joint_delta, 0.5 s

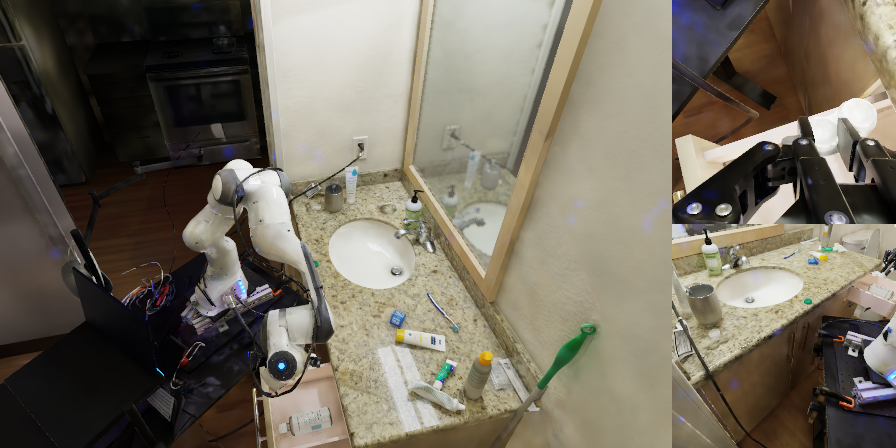R joints -73 32 -41 -111 37 98 13, 476 -88 41, -33 47 -82, 83 55 -2, 24. Camera 1041 -589 1211, -49 58 -64, 76 64 0

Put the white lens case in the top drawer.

R421693583595599572434476
